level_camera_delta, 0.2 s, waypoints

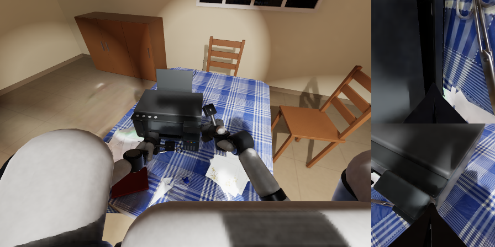R 80 495 471, -38 52 76, 89 -2 45, 0. L -139 595 483, 15 60 79, -10 80 -59, 0. Base. Camera 666, 0 71 70, 100 0 0

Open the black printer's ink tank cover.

R501499500500500500500 L500500500500500500500 B500500501
